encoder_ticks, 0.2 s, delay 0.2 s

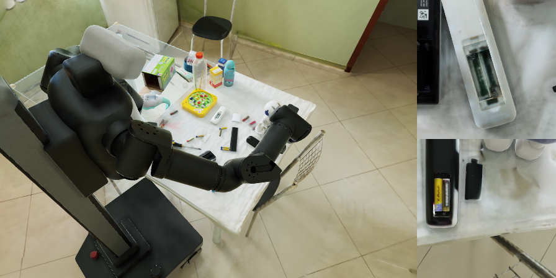R joints -58 -40 40 -66 -78 79 -22, 573 -329 106, 31 6 -95, 12 -99 -2, 46. L joints 125 127 79 -136 110 51 67, 138 125 29, 6 -9 -99, -82 -57 0, 42. Camera -128 -625 1090, 42 44 -80, 73 -68 1
1385,1597,2502,1293,1158,2944,1797,46,3470,3489,2950,501,3303,2628,2807,42

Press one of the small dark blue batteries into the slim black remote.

1385,1597,2502,1293,1158,2944,1797,47,3476,3495,2948,511,3292,2627,2800,0
